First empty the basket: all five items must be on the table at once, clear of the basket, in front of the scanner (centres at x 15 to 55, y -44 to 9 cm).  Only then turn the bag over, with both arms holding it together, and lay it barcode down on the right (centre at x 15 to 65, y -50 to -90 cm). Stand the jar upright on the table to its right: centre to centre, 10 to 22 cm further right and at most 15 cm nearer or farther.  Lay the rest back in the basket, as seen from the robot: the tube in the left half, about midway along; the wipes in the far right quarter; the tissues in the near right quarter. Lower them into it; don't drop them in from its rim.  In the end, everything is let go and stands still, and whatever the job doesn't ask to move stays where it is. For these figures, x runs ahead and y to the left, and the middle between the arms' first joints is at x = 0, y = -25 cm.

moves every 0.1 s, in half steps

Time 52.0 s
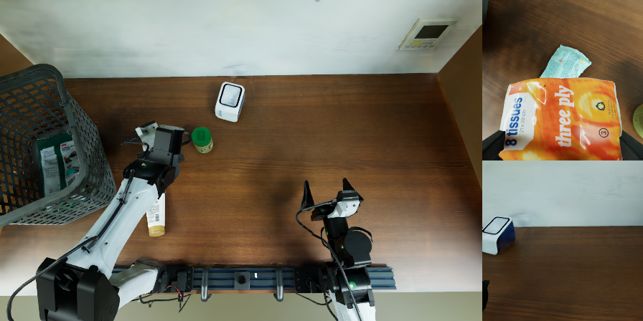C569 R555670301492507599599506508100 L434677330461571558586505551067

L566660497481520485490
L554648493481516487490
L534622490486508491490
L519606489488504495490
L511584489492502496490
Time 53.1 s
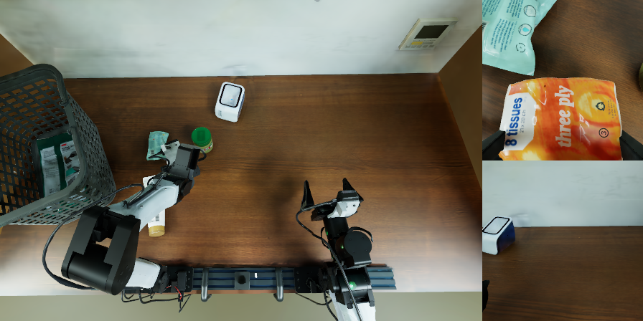C569 R555670301492507599599506508100 L443708330472578556590501543067

L506524492494502500490
L506520494
L504512498
L502506500
hold
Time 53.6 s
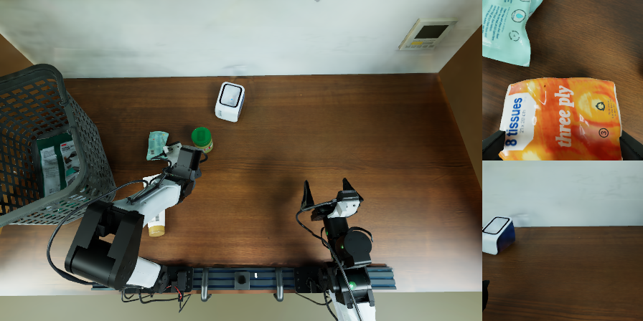C569 R555670301492507599599506508100 L444710329472579555591502542067

hold
hold
L500498498500500500522
L500496498500500500522
L506476490500500500518
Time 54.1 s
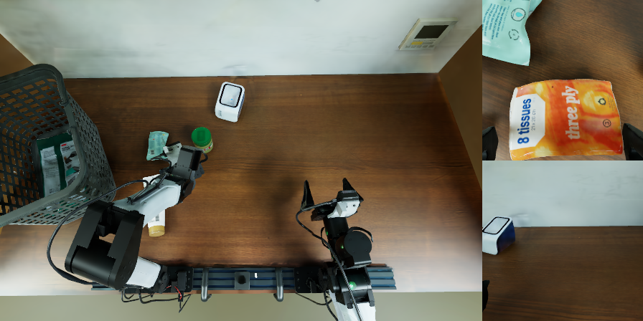C569 R555670301492507599599506508100 L444711329472579554591503542088

L509456482
L511414477
L513378481512498499500
L494342502518498507500
L473322519523498515500
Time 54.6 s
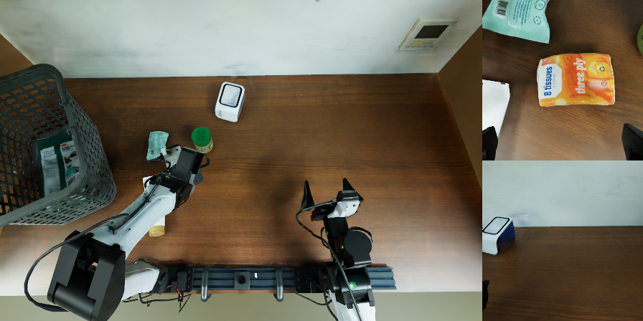C569 R555670301492507599599506508100 L445700320471583549591508540088

L447314529521496525500
L429318530518496531500
L413322530516494535500
L405322527514494537500
L401324521514492535500
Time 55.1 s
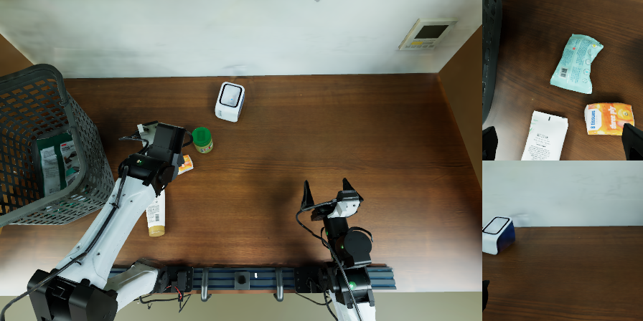C569 R555670301492507599599506508100 L433668324456574551587522543088

L395326517514490535500
L386336510515480527500
L380344502515472521500
L376376496522458503500
L375408492527448489500
